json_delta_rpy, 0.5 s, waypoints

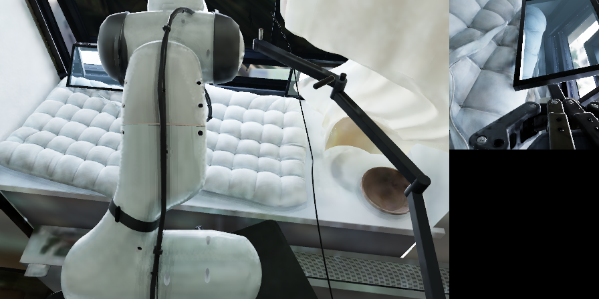R 760 -114 125, 62 63 -47, 77 -38 51, 0. Camera -186 -10 849, 59 -24 -77, -38 -93 0

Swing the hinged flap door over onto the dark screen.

{"arm": {"position": {"x": 25.5, "y": -7.2, "z": -18.0}, "rotation": {"roll": 0.9, "pitch": -1.4, "yaw": -2.1}}}
